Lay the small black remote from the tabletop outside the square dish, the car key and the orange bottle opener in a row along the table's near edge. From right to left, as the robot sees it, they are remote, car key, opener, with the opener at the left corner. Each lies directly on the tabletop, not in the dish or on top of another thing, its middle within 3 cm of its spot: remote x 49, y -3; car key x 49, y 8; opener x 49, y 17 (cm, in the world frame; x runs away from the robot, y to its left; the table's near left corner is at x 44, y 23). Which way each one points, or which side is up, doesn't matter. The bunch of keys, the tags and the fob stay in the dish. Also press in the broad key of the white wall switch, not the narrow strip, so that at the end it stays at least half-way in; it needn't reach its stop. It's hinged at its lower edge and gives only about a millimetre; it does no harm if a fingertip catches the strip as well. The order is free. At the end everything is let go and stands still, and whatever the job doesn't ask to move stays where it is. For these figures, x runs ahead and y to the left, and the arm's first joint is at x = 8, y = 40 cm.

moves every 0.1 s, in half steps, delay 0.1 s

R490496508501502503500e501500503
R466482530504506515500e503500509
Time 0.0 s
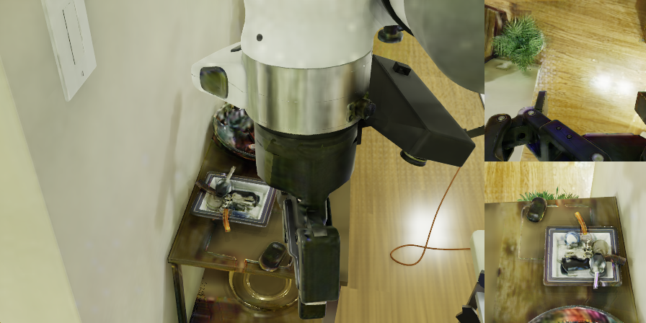C538 R514598328505600491507491401088e629517352

R427460562509512530500e507500519
R394434598513518545500e511500531
R372406624514524558500e514500541
R363380640513526567500e517500550
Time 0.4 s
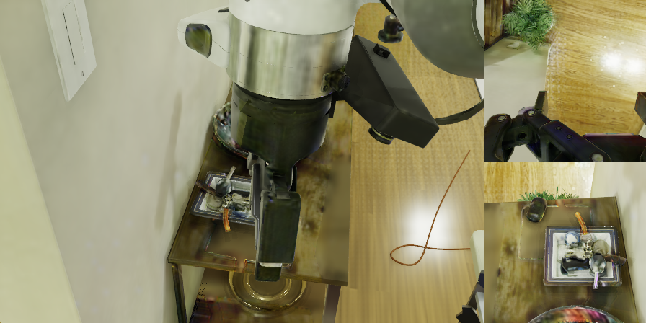C538 R502593338489599495502496400088e629517355

R367364645513526571500e520502557
R381360642511522570500e520504559
R400366628508518563500e516506559
R422382606505514557500e512506554
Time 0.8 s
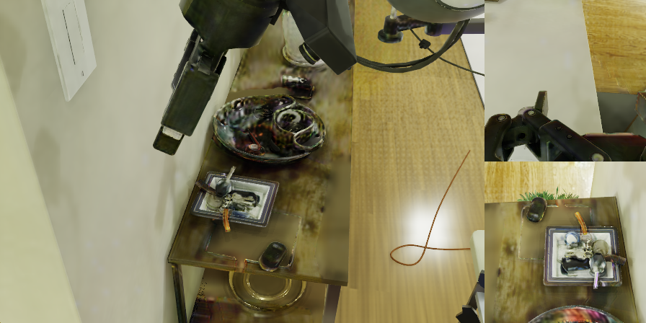C538 R481575362454589506489502401088e630517362

R441404581503510545500e509506547
R465432549501506532500e508506534
R484460521501504517500e509504523
R496474502499502509500
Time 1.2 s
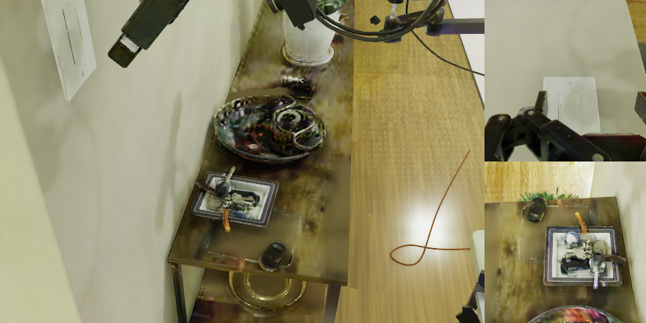C538 R471563376436576511483501401088e630517367

R502482494
R502482494
R504484498
R504484498
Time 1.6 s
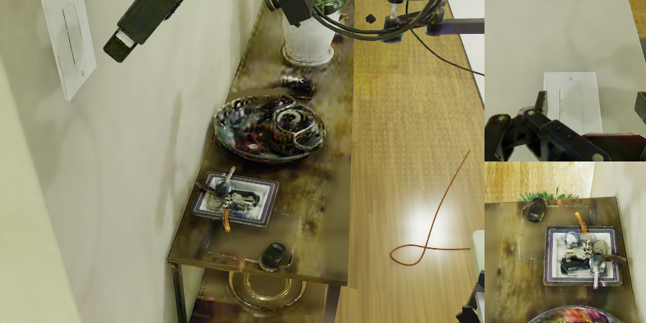C538 R470562376435575512483500401088e630518368

R504486498
R504490498
R503496499
hold
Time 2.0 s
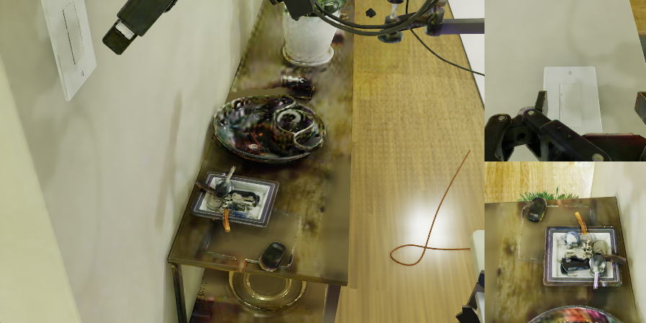C538 R470560376434574511483500402088e631518369

R503504499
R501504498
R501504498
R501504498
R503504499
R503504499
R503504499
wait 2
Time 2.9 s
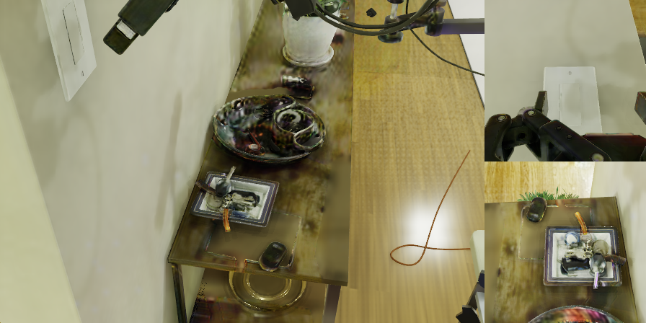C538 R471560376434574511483500401088e631518369

hold
hold
R495498504500500500460
R490498508500500500460
R489498509500500500460
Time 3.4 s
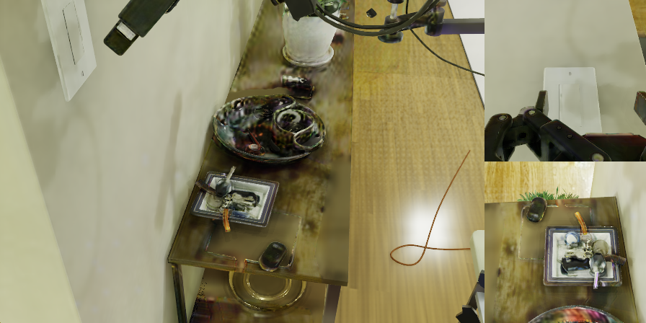C538 R471560376434574511483500401079e631518369

R482496512500500500460
R478496512500498500460
R473494511500498500460
R469492511500498500470
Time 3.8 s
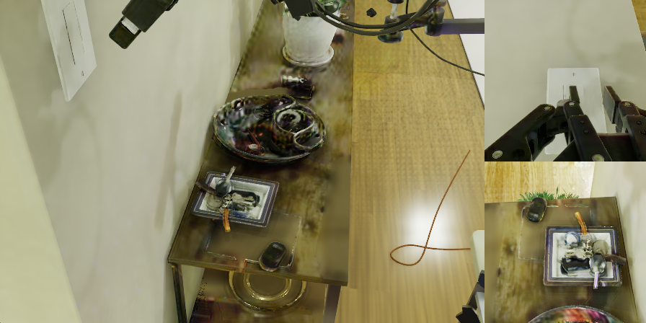C538 R471560377434574512482500402023e631518369

R464492510502498501485
R463494509500498500495
R461494508
R458494508
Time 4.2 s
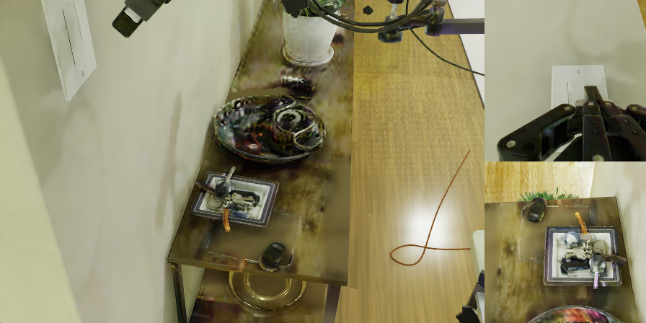C538 R470560379434574512482500402000e630518369

R458492508
R457492507
R458494505
R459494504
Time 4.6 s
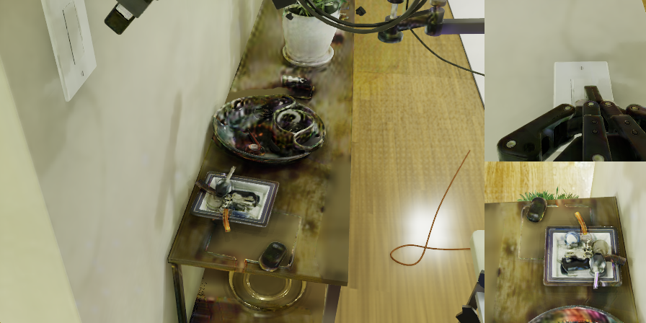C538 R467560380434574512482500402000e628518368

R459494504
R457494503
R460492502
R460494502
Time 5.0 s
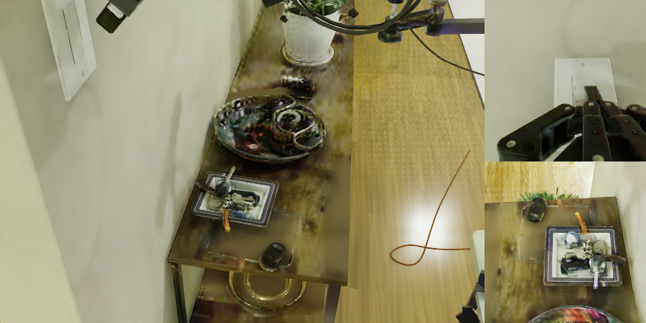C538 R465560381435575512482500402000e625518367

R457494503
R460494502
R460494502
R457494503
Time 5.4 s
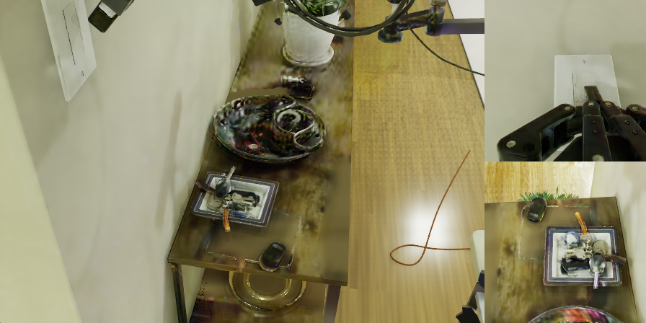C538 R463560382435575512482500402000e623518366

R461492501
R458492501
R457492503
R460494502
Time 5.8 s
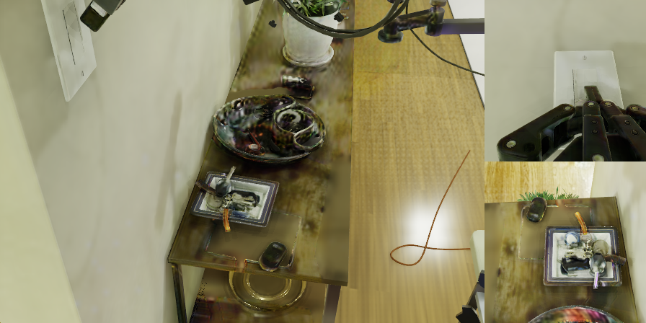C538 R461560382435575512482499402000e621518364

R460494502
R458494501
R461494501
R460494502
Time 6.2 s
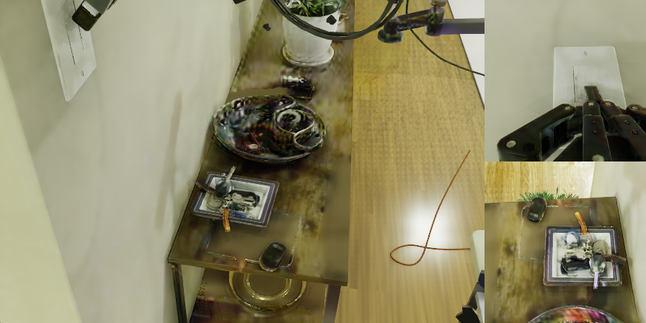C538 R459560382435575512482499402000e619518363

R455494503
R500500500500500500500
hold
hold
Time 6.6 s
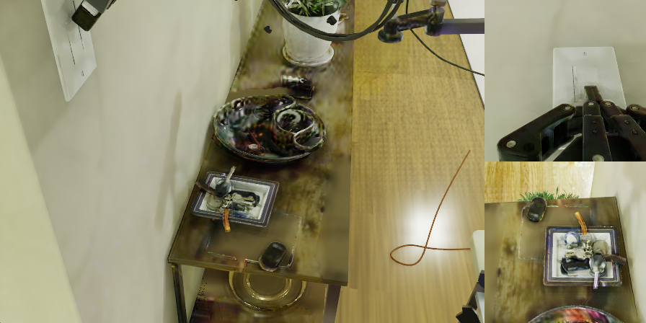C538 R459560382435576511482499402000e618518363

hold
hold
hold
hold
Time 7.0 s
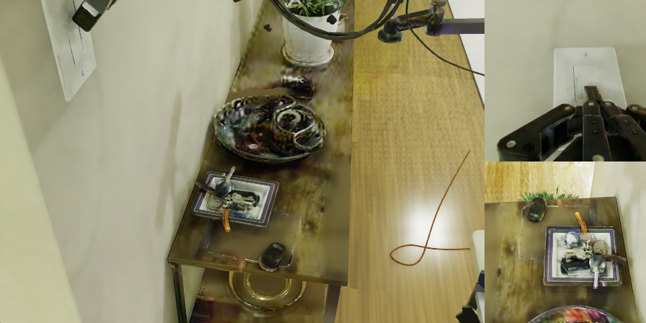C538 R459560382435576511482499402000e618518363

hold
hold
hold
R524514499497506498500
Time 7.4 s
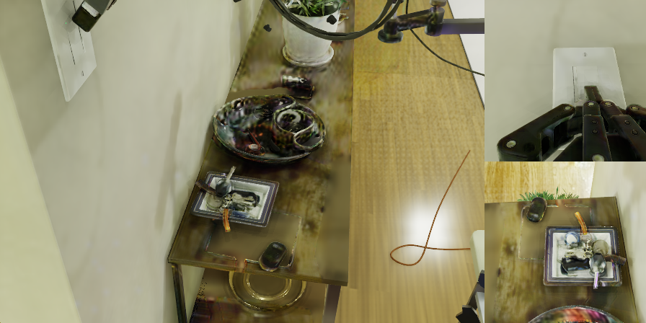C538 R459560382435576511482499402000e619518363

R550530500495514497500
R564554505492520494540
R569568508490522493540
R568574517490522493540
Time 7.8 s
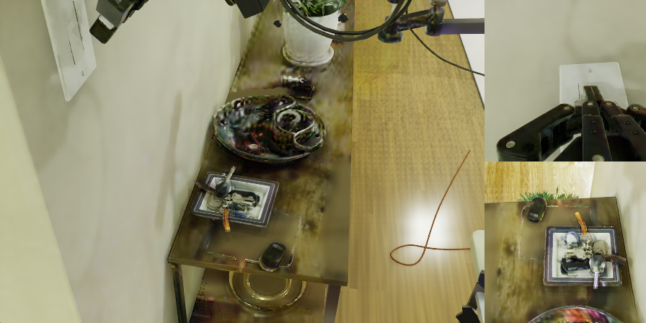C538 R464565383438577515474498403008e622518365

R550556519493518496528
R534558528493518496515
R523564534495520497500
R518576546496522495500
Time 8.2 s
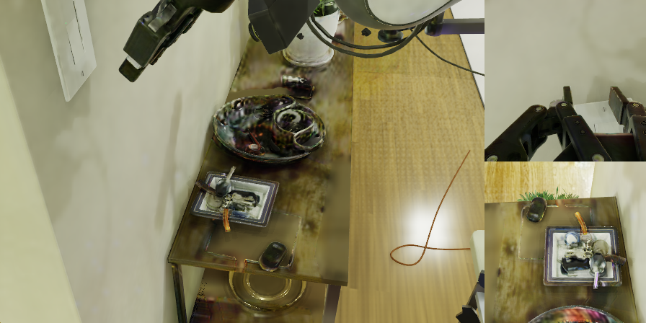C538 R472575385442580517465494407042e627518368

R512562539498518496500
R509568544497520493500
R505572549497522493500
R503582557497526493500
